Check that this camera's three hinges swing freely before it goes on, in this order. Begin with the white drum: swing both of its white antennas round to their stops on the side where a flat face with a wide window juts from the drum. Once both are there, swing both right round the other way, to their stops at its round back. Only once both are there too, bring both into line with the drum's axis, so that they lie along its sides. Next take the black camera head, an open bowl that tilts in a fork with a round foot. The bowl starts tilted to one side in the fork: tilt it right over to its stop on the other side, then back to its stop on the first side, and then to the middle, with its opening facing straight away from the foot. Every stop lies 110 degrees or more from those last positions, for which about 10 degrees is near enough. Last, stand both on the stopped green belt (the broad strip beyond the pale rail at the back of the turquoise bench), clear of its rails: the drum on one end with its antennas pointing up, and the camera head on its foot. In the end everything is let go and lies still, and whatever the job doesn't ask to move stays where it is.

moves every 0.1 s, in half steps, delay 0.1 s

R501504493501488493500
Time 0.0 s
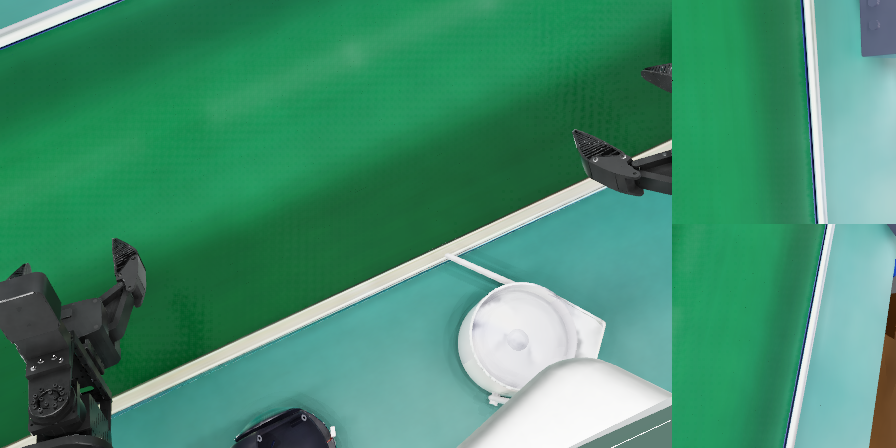C575 R564695335447557563576498566093e606686222 L425726304476555580596499529093e468690175

R504510487503476486500
R511520480504464476500
R511526474505454472500
R514530472505452469500e595446506
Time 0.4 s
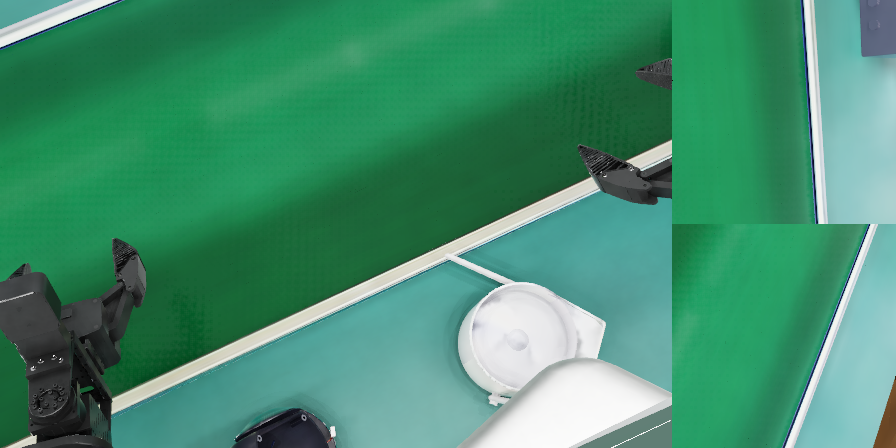C575 R564696332442562553558487580093e615682223 L425726304476555580596499529093e468690175

R517530472505454469500e588444514
R517528472505452469500
R517528472504452467500
R515528473505452469500
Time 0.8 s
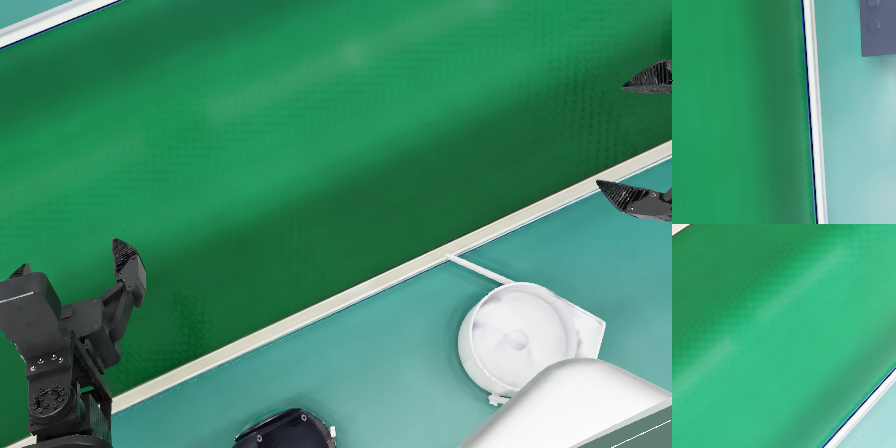C575 R566701327441573535521473594093e632672226 L425726304476555580596499529093e468690175

R515526473505452469500
R517526474505452469500
R514524474505452469500
R515526473505452469500
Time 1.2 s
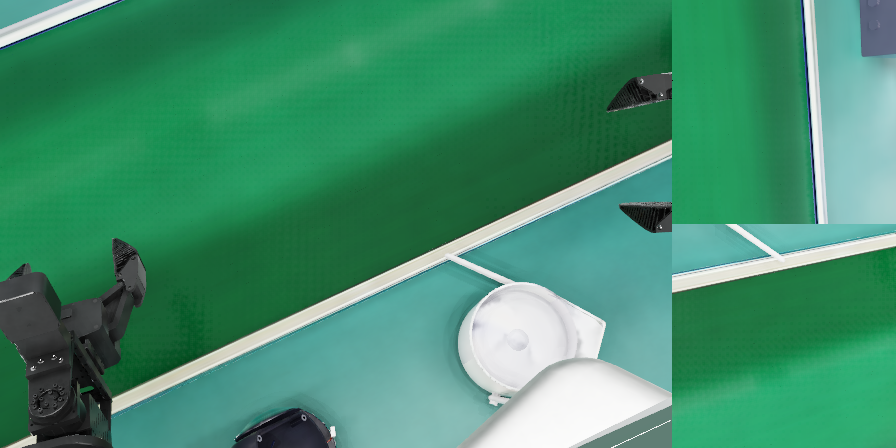C575 R568705321449584518480467592093e642662234 L425726304476555580596499529093e468690175

R513526473505450469500
R514526474505452469500
R513524473507452470500
R514524472505450469500
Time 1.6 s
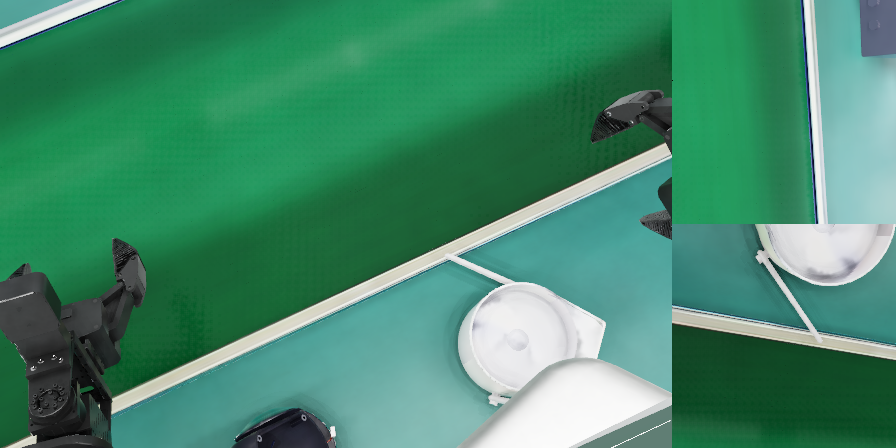C575 R570710316464593507441471576093e648652244 L425726304476555580596499529093e468690175

R514526472505450469500
R511522477507458473500
R508518480505466477500
R506512483501474484500
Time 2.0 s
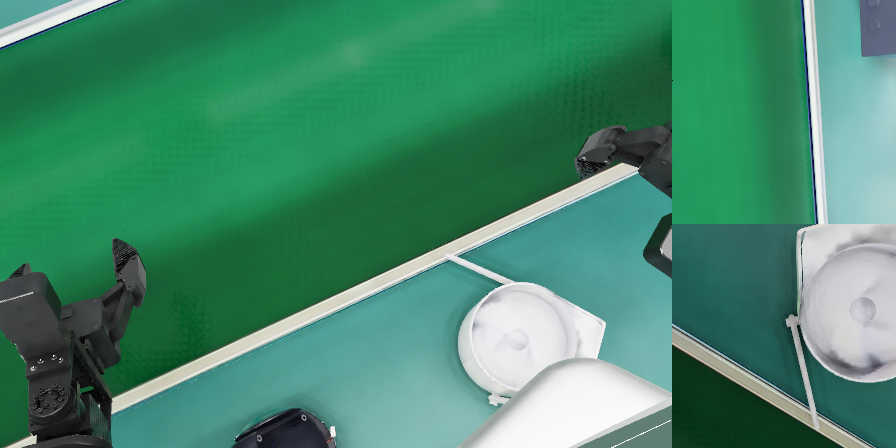C575 R573714311482598504416483551093e650643255 L425726304476555580596499529093e468690175

R504508490500482489500
R503504497501492493500
hold
hold
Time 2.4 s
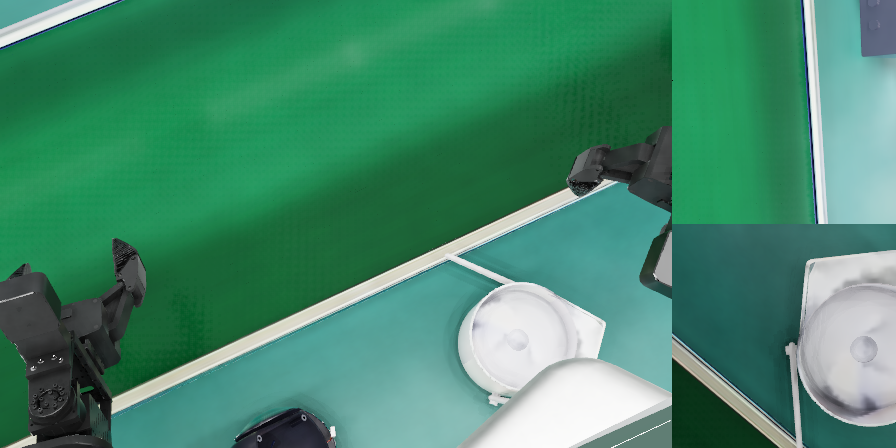C575 R573715309489599503410489541093e650639260 L425726304476555580596499529093e468690175

hold
hold
R477512483499498499460
R453522468499496496460
R440526455499492496460
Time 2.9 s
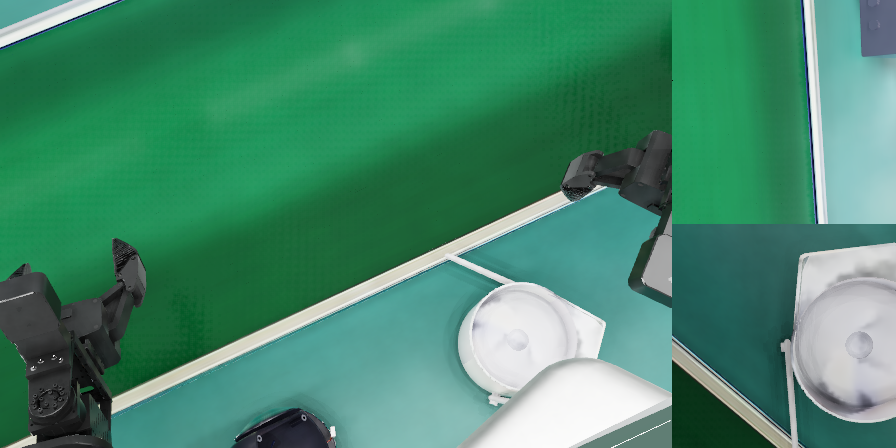C575 R570717308490599503410490542080e649638262 L425726304476555580596499529093e468690175

R459520465499494496461
R450526459500494494477e465588504
R425534451500494494487e443640492
R401536436496492499500
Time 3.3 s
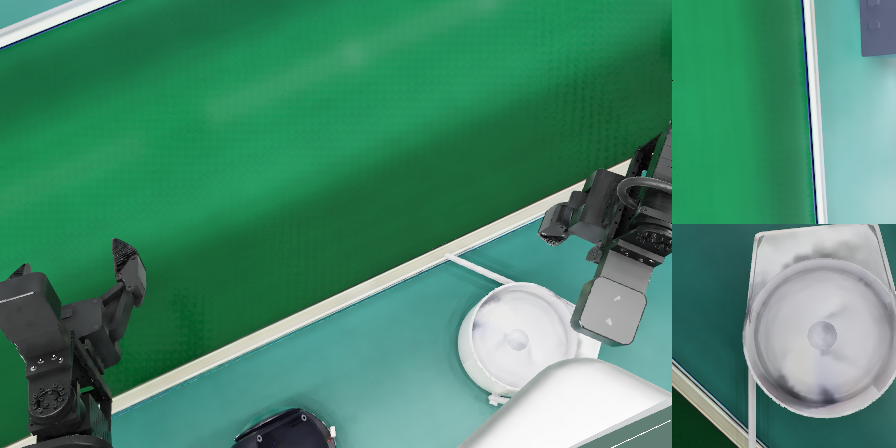C575 R561723300496600503408495538035e643644269 L425726304476555580596499529093e468690175

R405534443497492497500
R409538441496494496500
R432542455497496497500e436556510
R453546468499496499500e459526516
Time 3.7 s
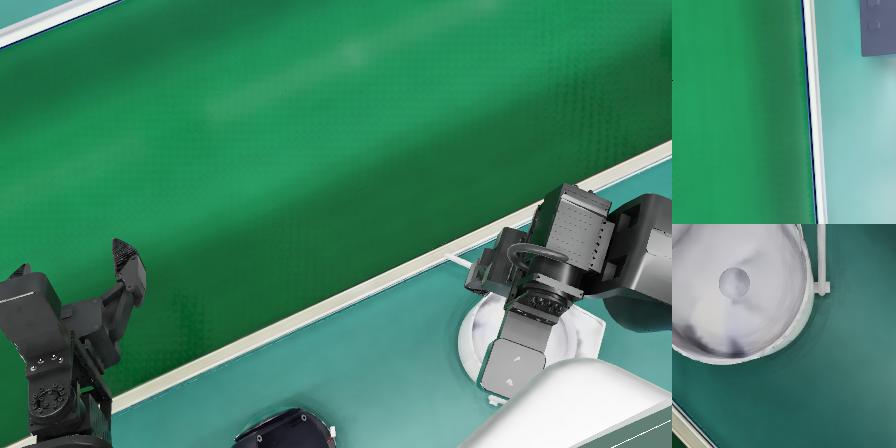C575 R543731289499600501406499535033e628667268 L425726304476555580596499529093e468690175

R482538487
R493530493
R500516500
R500506497e500496506
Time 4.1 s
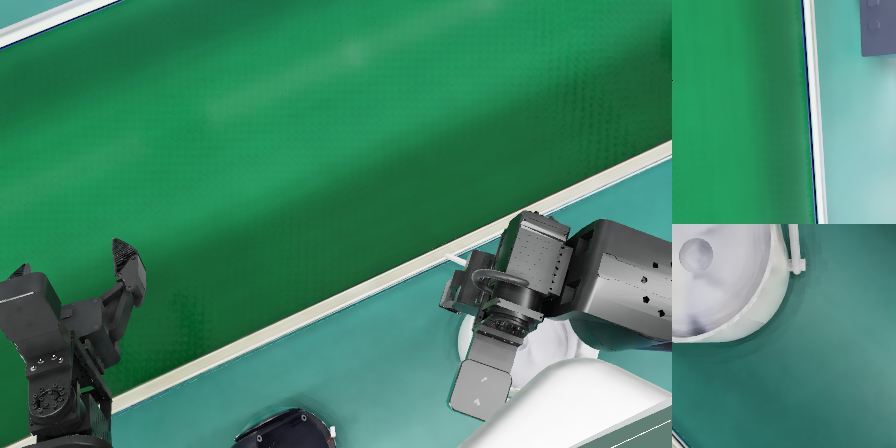C575 R539737286500600501406499533033e623670270 L425726304476555580596499529093e468690175

Re501496507
hold
hold
hold
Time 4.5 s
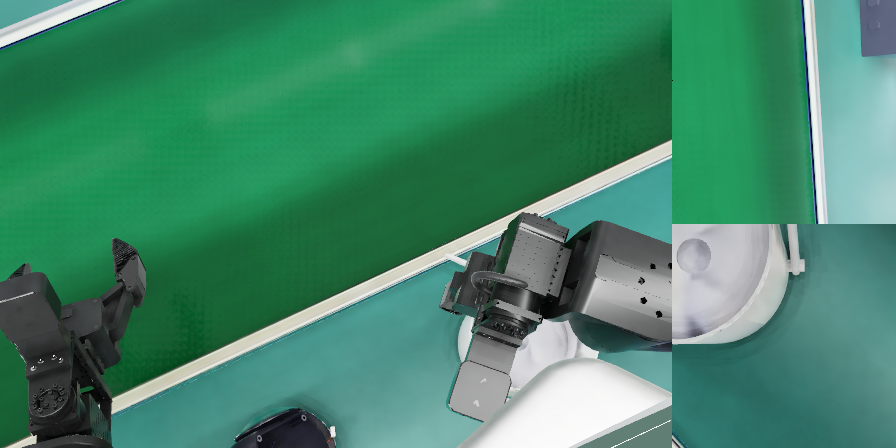C575 R539738286500600501406500533033e623670270 L425726304476555580596499529093e468690175

R499510499
R499520499
R500530497497498500500
R500534497e497496509
R503530497e497496511
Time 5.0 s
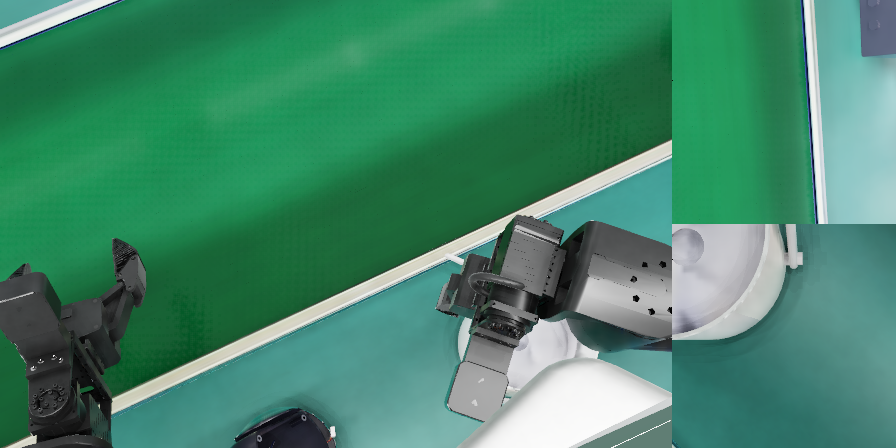C575 R538742286499600500405499533033e623670270 L425726304476555580596499529093e468690175

R503522500
R503516500
R500510500
R500506500501500499467
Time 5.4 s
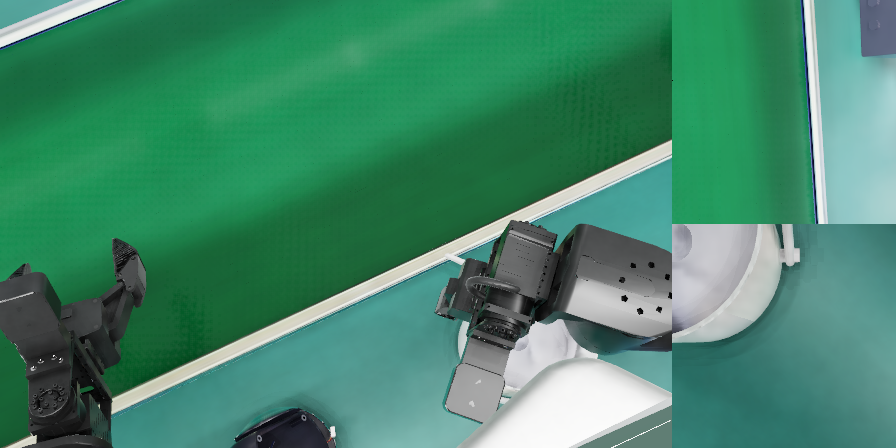C575 R539746286499600500405499533033e623670271 L425726304476555580596499529093e468690175

R500504500501500499467
R501504499499500499477e499492513
Re500492514
hold
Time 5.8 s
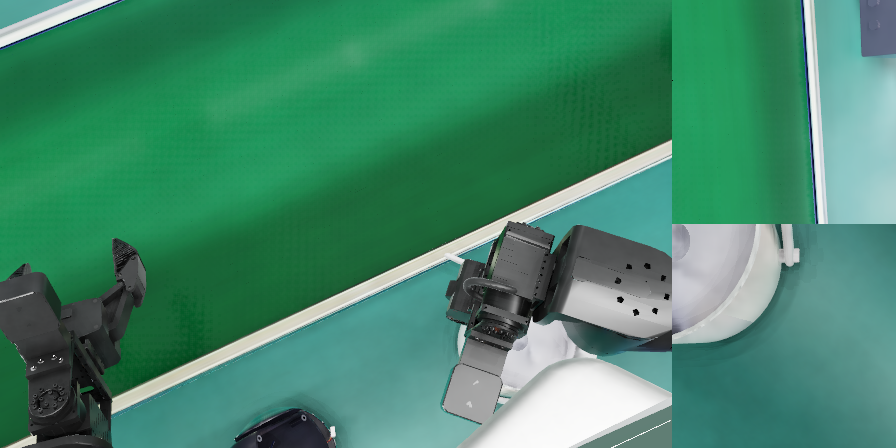C575 R539746286500600500405500533004e623669272 L425726304476555580596499529093e468690175

hold
hold
hold
R500476500 L510490496501500499460
R500450500 L518482493501502496460
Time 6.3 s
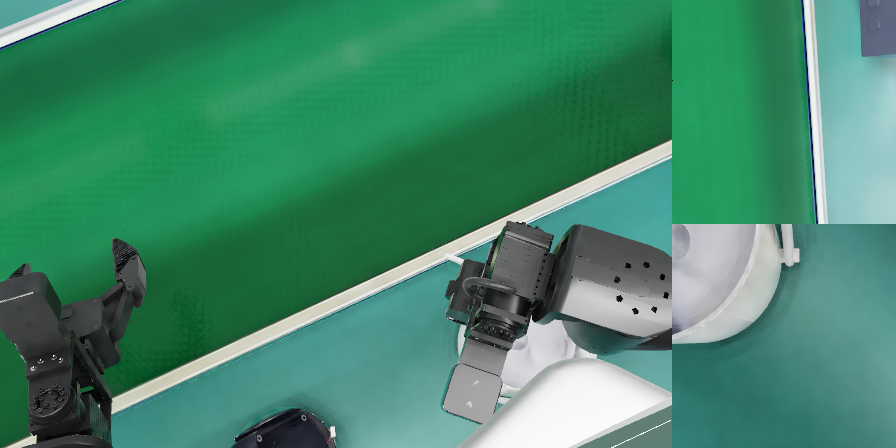C575 R539746285500600499405500533004e623669273 L426726304476555580596499529091e468690175

R494414506501500504497 L531470488503504491460e493496482
R492392509 L537460486504504490460e491494477
R470392524500508520497 L534458480504502493460
R448398536500514537497e524452530 L535458481503502491460
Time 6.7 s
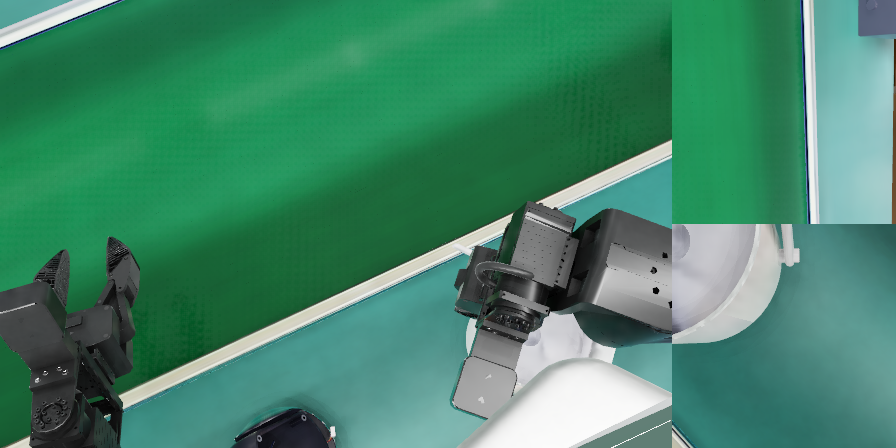C575 R538729286497600498406498534004e624665275 L433719302482554582596493526039e468690172

R442420550502516541497e533450521 L539458483504504490468e501496484
R437438550502516544497 L537456486506504491483e496494482
R438452551499518544497 L534462480503502491500
R441462546497518542497 L535458481503502491500
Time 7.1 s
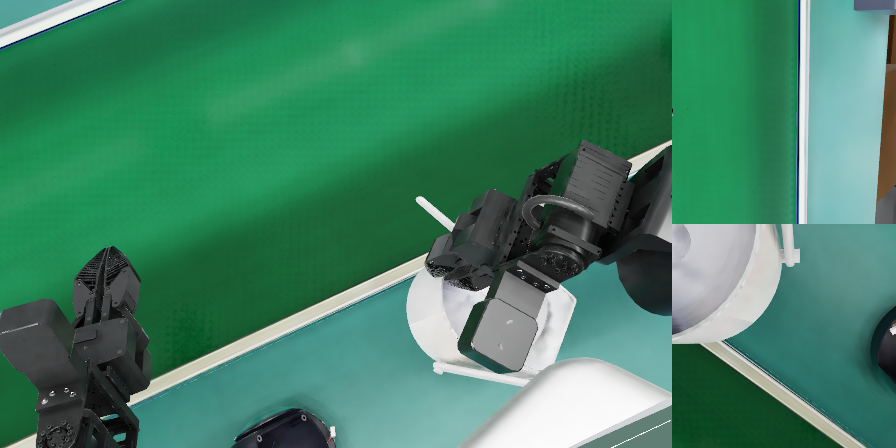C575 R524714295465594500416469545004e630658277 L441711298488553584596485523000e470689169

R441466549499518544497 L538456484504502490500e504498490
R442468544497518545497 L538456484506504491500e497496486
R444470546496520544497 L532460481504504493500
R441470546496518544497 L535460481503502491500
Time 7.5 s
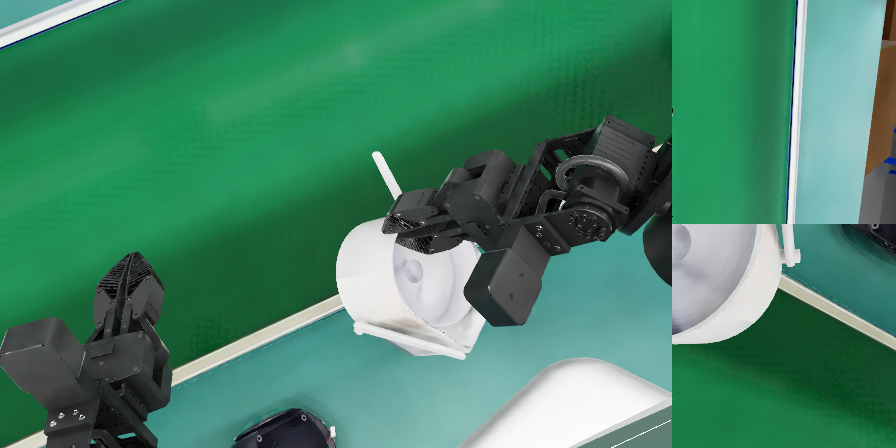C575 R511707304436577505438445555004e633658273 L450702295494552586595477520000e472689167

R440468544496518544497 L535458484504502490500e507500499
R441468546496518544497 L537456486504502490500e501498496
R438468543496518547497 L530460481504502493500
R438468546496518547498e456558465 L535458484506504491500
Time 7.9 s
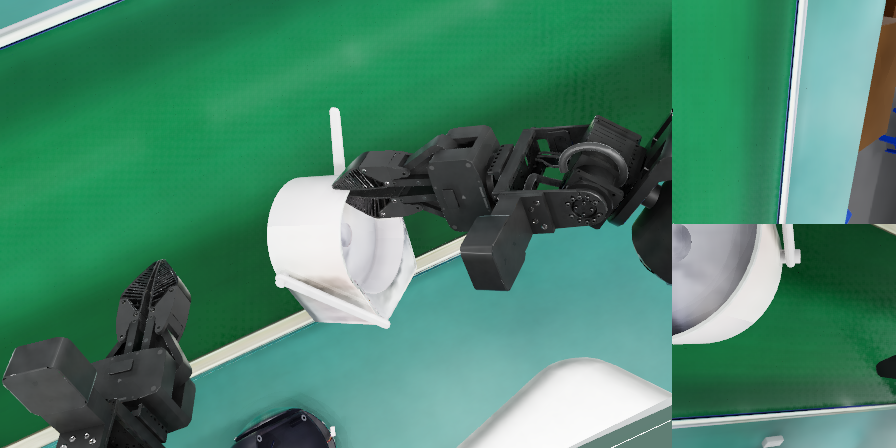C575 R497699314415551513467429563004e630665267 L459694292500550587594470517000e474689168

R438468546496518544497 L537460483503502491500
R438466549496518544497 L534456486504502490500e516504515
R437466544497518545497 L534452488507502490500e504502510
R435466546496518547497 L527462484504502493500
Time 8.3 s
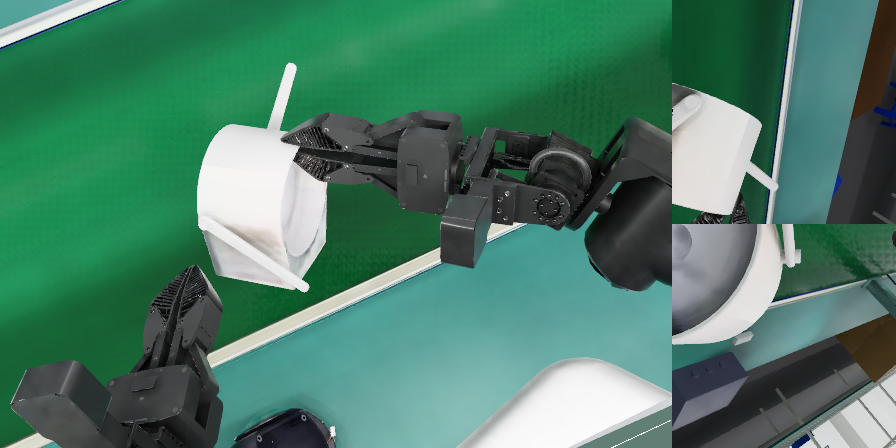C575 R484692324405521525501425567004e619676262 L468685288507547588592462513000e479690170

R444472537496514538498 L530464487503502491500
R454476533497512531497 L520468491503500494500e483498492
R466478523499508524497 L514480494e466494472
R473484516500506517497 L516492493500502497500
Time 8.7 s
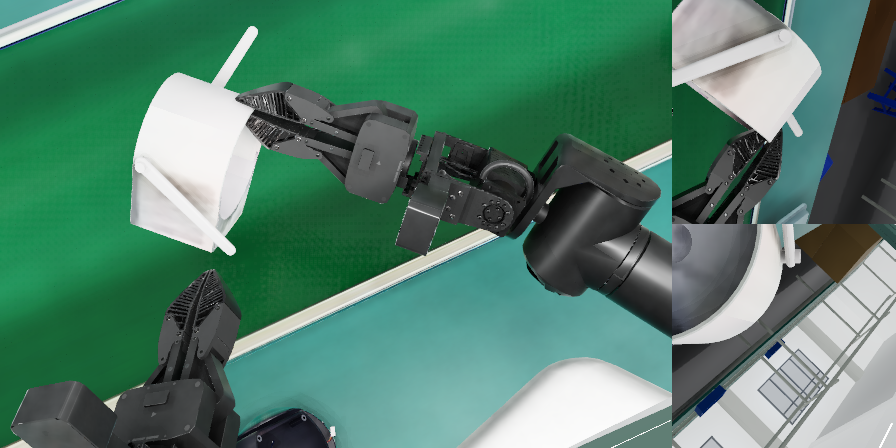C575 R474687331406496535527431567004e606684260 L473678286510544589590458511000e480690172

R486488509500502508497 L513496496
R493492501 Le489496489
R499492501 Le487498490
R497492500
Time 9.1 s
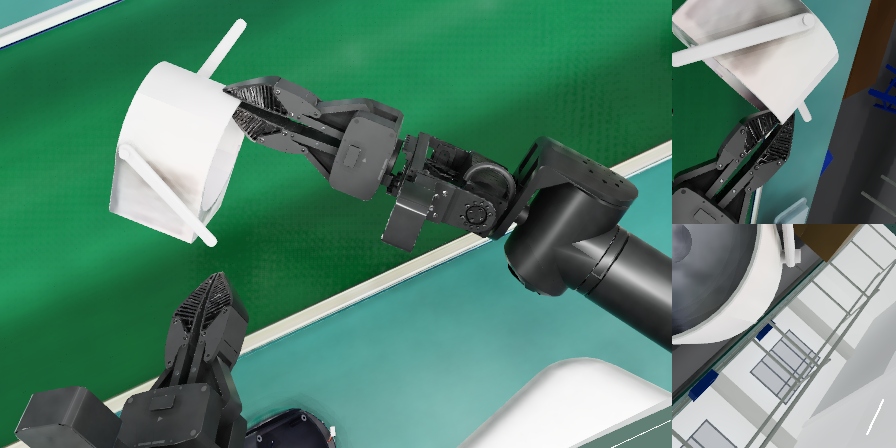C575 R472687333407492536532433567004e602685260 L474677285511544589589456511000e477690169

R499490499
R499490499
R499494499
R499496501
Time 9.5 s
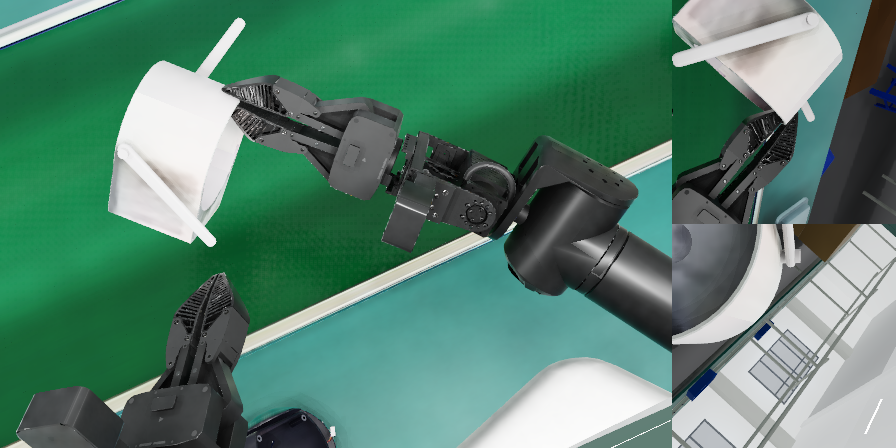C575 R472686332407492536532433567004e602685260 L475677285511544589589456510000e476689168

hold
hold
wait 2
L499512521
L499526544
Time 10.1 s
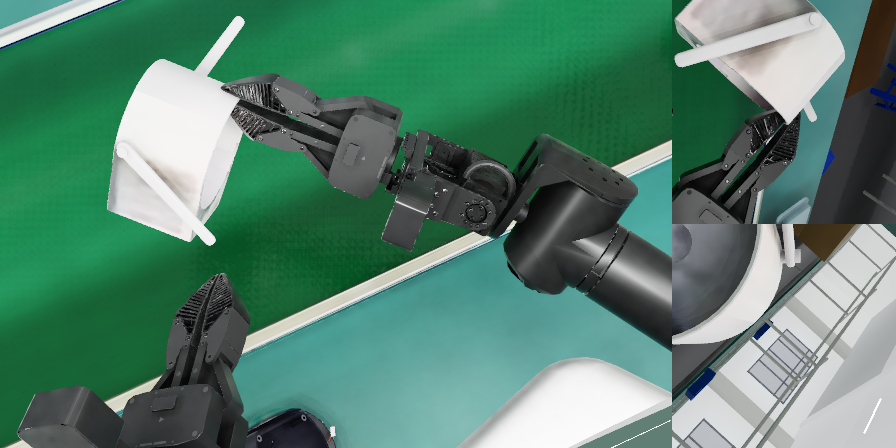C575 R472686333407491536532433567004e602685260 L474678286511544589590457511000e476689168

L506538568e469504523
L509544585e449504526
L506554565
L496552547
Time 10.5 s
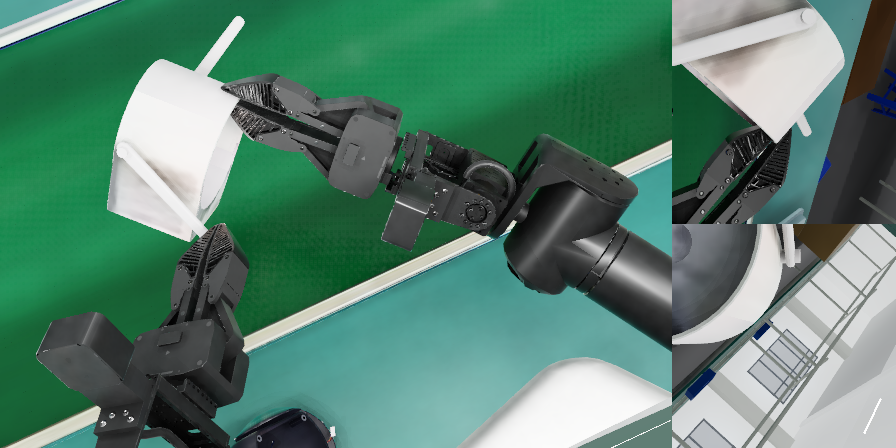C575 R472686333407491536532433567004e602685260 L473686300510543590589457511000e471690171

L462554502e442480459
L435552467e434466424
L405560460494500503500
L392554472
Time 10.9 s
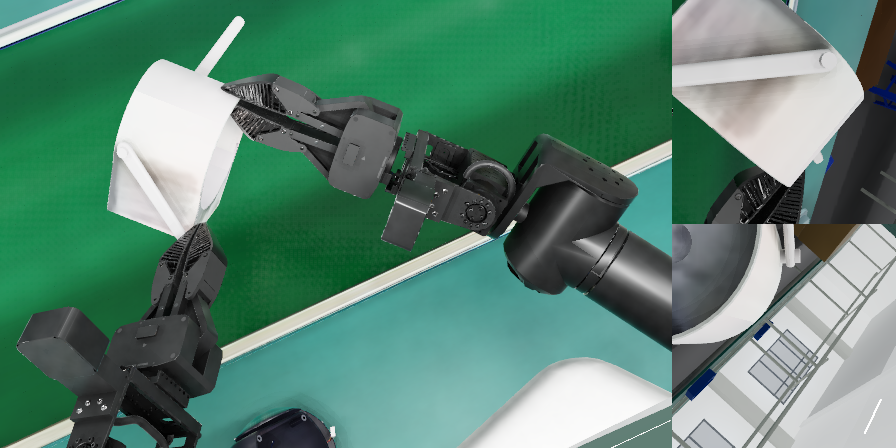C575 R472686333407491536532433567004e602685260 L465695300513543590589455508000e461686165

L387538498
L388526516
L410508526
L429498526
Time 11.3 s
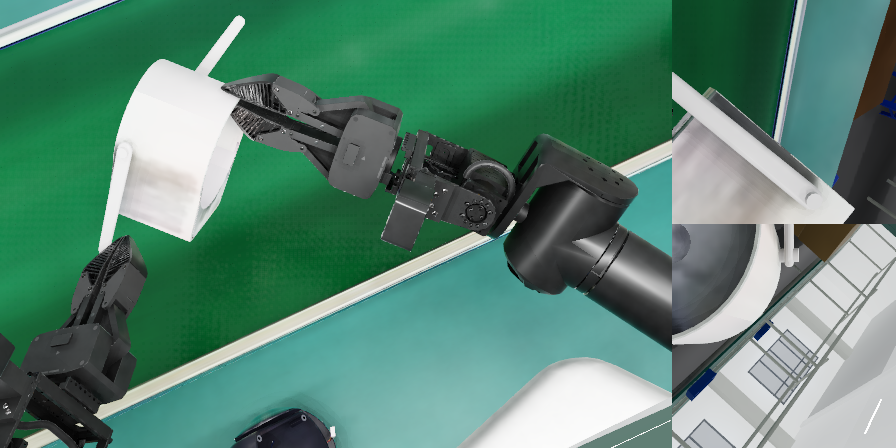C575 R472686333407491536532433567004e602685260 L445702300512544589589456509000e451683164

L451494524
L458492523
L476494513
L486496506
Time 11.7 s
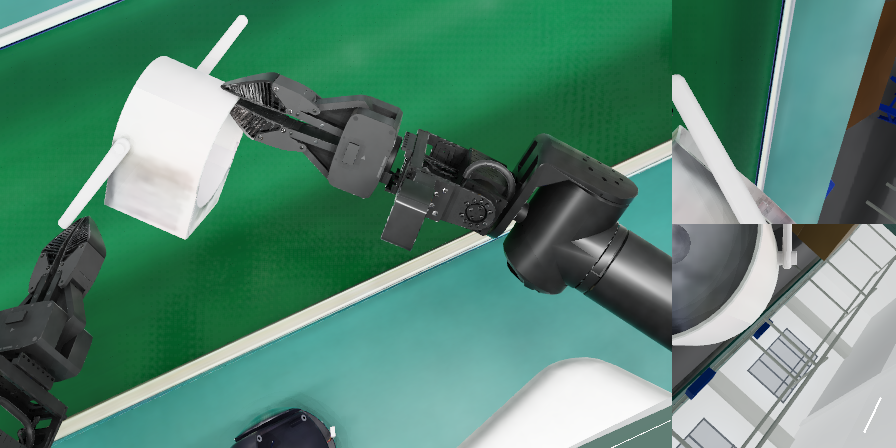C575 R472685333407491536532433567004e602685260 L437701304513544589589456509000e446682168

L500488466
L508476426
R506510508475498509497 L511500455508502500500
R509516517451496519497 L511526500516506498500
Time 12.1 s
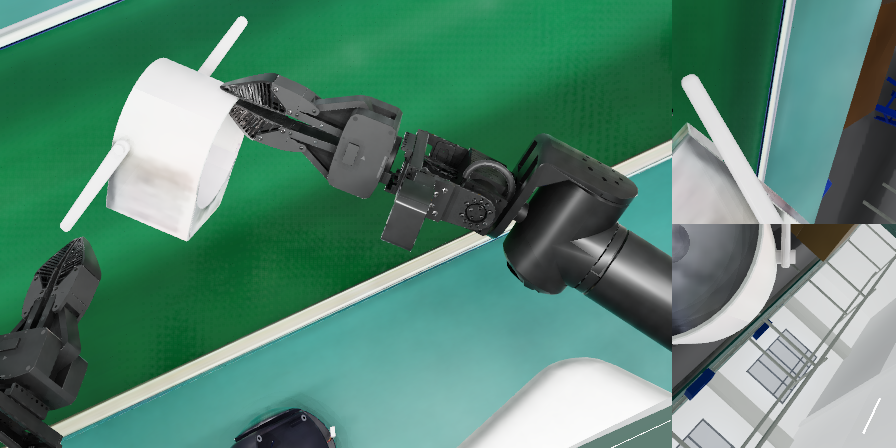C575 R472685333407491536533436569004e602685260 L437698298512542590590456509000e448681163

R510518521444496523497 L521540518517510494500
R507518518444496523497 L524538524516510493500
R506522514442496522497 L521538527516510493500
R504522510442496522497 L521532530517510494500
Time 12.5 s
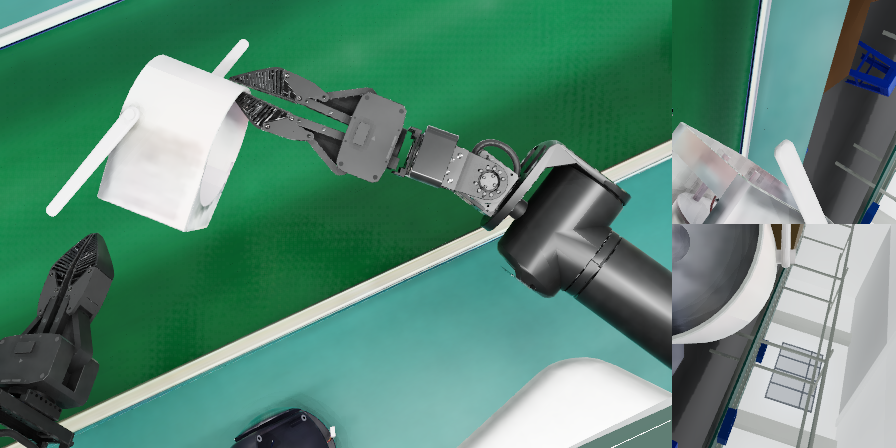C575 R473689336407491536537475590004e599687257 L440703301519530594589454497000e451681160

R504522507442496522497 L520532531517508494500
R503522503442496522497 L523530534518510493500
R501518499444496523497 L521530535518510493500
R500516494444496523497 L520528537517508494500
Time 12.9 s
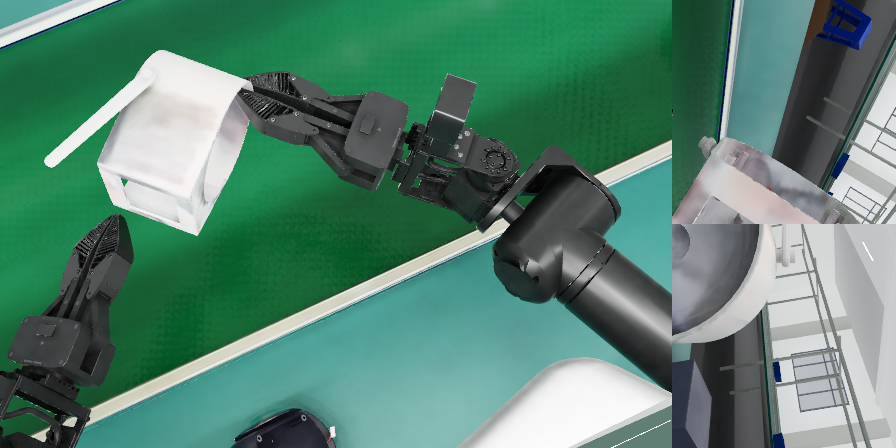C575 R474694337407492536534522592004e596689254 L443708308527516595587453483000e453684166

R499514490444494523497e500502492 L521526538517508494500
R497512486444494523497e503500494 L523524539517510494500
R494514483444494520497 L520524539517510494500
R494508480444496523497 L519522541518508493500
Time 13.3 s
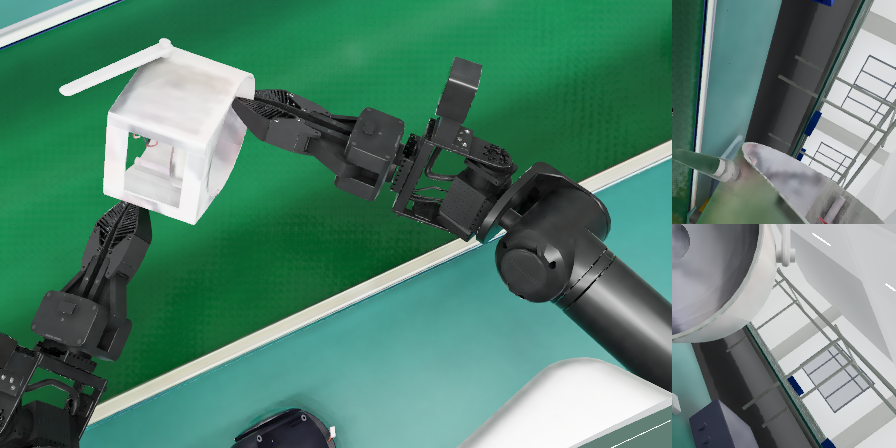C575 R473698335407492536523563574004e595689251 L447713315534502594584454471000e456688176

R496502479444496523497 L520524542518508493500
R494504477444494523497e501502490 L522524544517510494500
R499500490469498514497e510498504 L533510552510504496500
R500504494493498501497 L546494562
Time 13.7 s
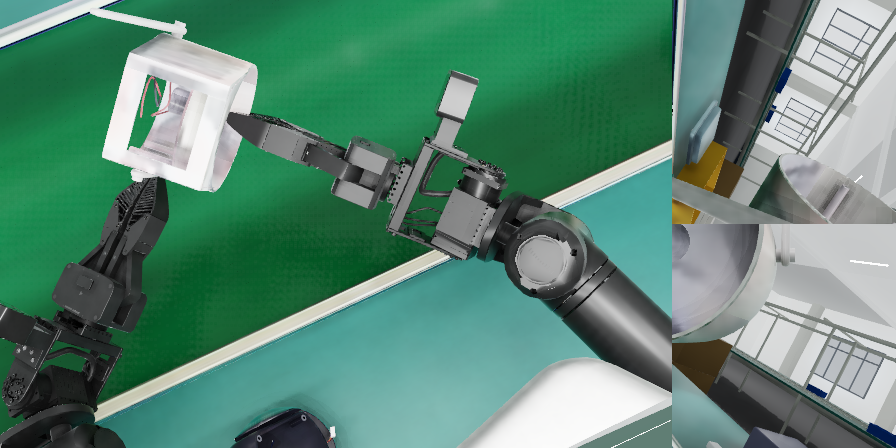C575 R472698331407491537509590544004e593690248 L451717323539489591580456460000e458690190

L575482518e507502487
R499496499 L590478471e507504436
R499498499e513494515 L599476437
R499498499e516494518 L593454434
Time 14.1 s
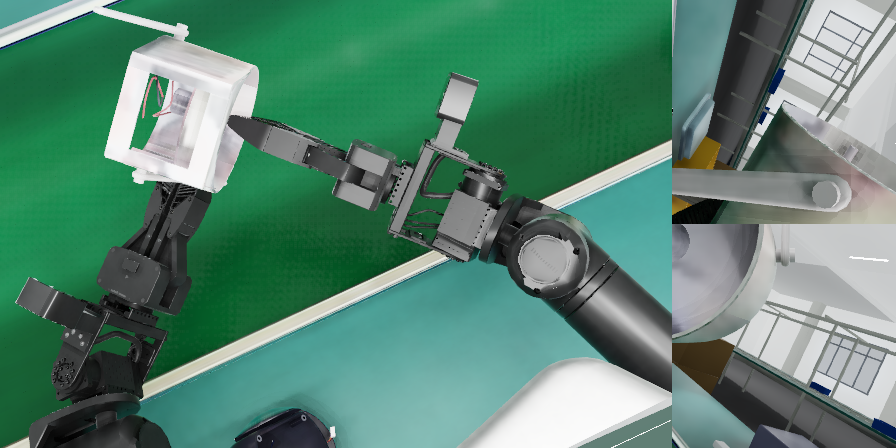C575 R472699331407491537508590542004e595690249 L464713325538488592581455461000e460690187

R496502496 L567428434
R497502497 L552414433
L522402438e471470418
L500398443e461466428
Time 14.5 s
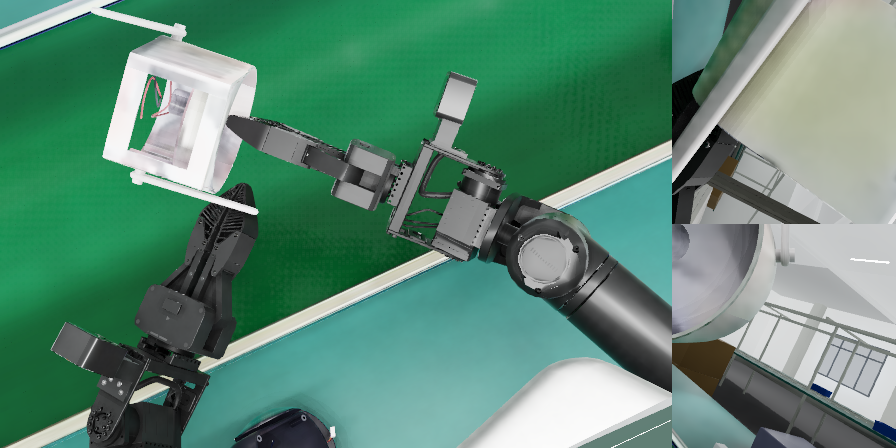C575 R472699330407491536508590542004e596689251 L476699312538488592580455461000e461687169

Re516494515 L473400451
Re516494518 L453402456
L432412475
L419418491
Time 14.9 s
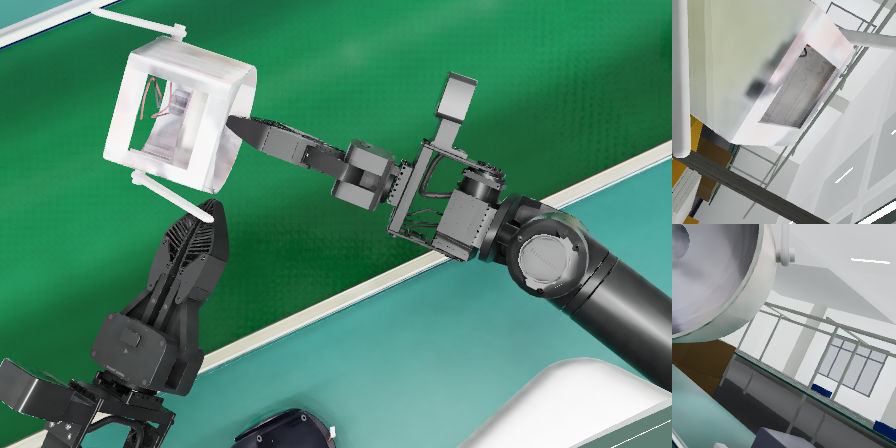C575 R472699330407491536508590543004e598688253 L470679303539488591579454460000e452680158

L407434509
L400448522
L413470526
L429486526
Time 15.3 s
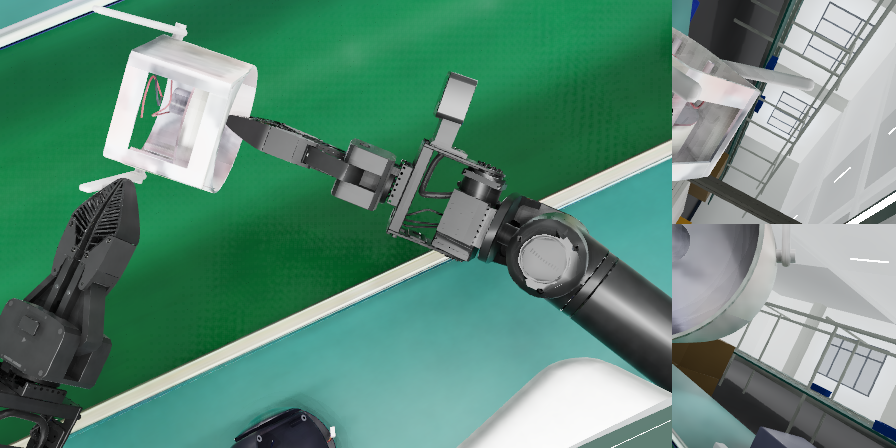C575 R472699330407491536508590542004e598688253 L453668304539488591579454460000e441676160

Re509496511 L448498524e486506534
Re509496511 L456500522e492506531
L472496514
L486496506
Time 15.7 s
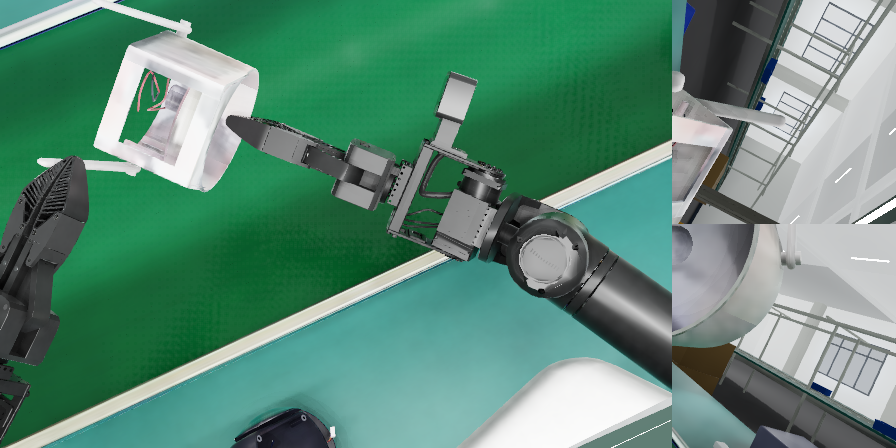C575 R472699330407492536508590542005e599688254 L444667309540488591580455459000e438676165

L497498472
L501502442
L503504458
L500502486
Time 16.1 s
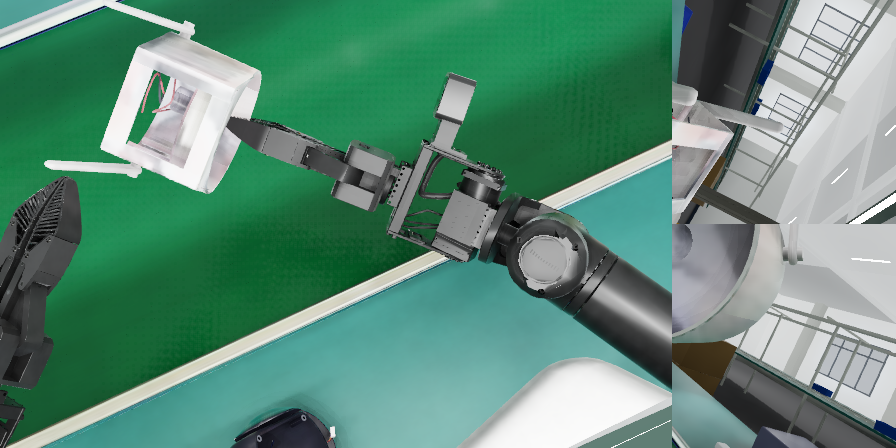C575 R472699330407491536508590542004e599688254 L443667303539488591580455460000e439675161

hold
hold
hold
L476504513
L455510529
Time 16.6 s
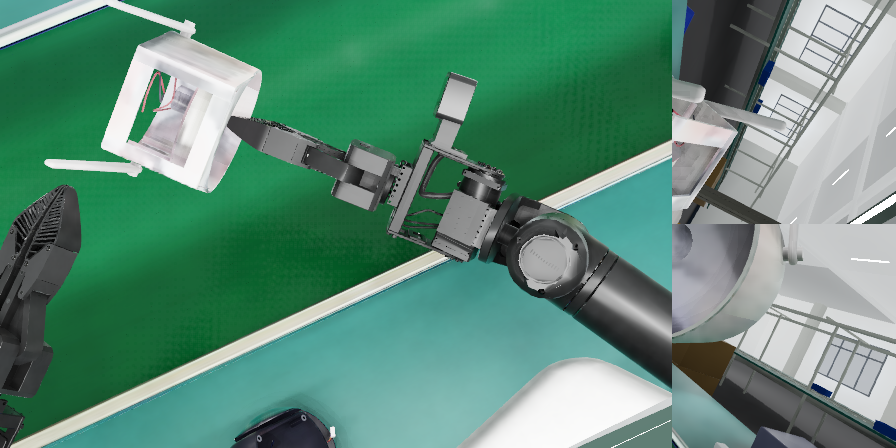C575 R472699330407491536508590542004e599688254 L442667302539488591580455460000e439675160

L445514553
L448512567
L498496548
L548482522
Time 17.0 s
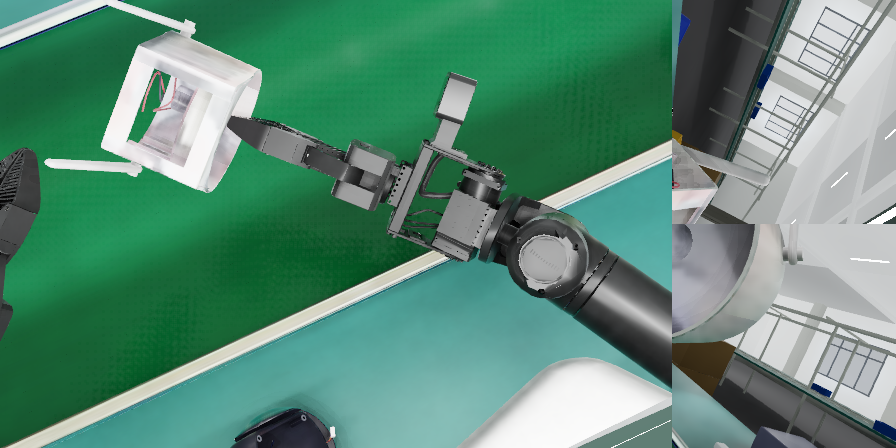C575 R472699330407491536508590542004e599688254 L433669312538488592580455461000e435676169

L589482481
L603484453
L607508445
L606526450
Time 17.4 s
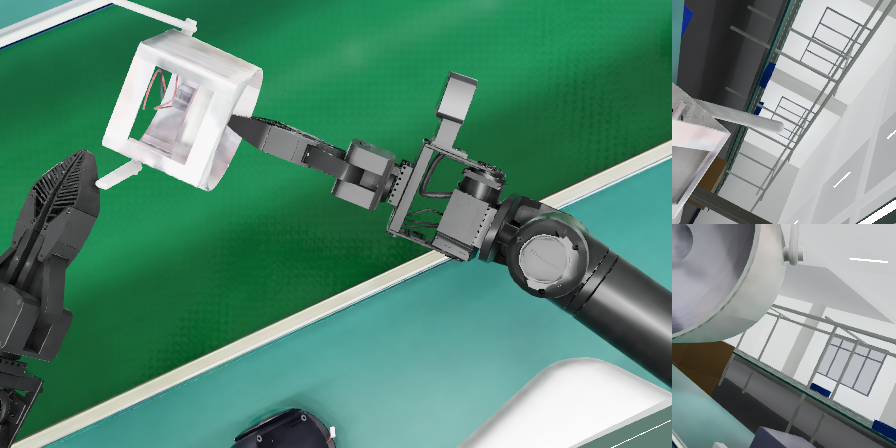C575 R472699330407491536508590542004e599688254 L449666308538488592581456460000e440677164

L603556464
L599572479
Re506496508 L586588504e571532505
Re507496510 L574596522e568538528
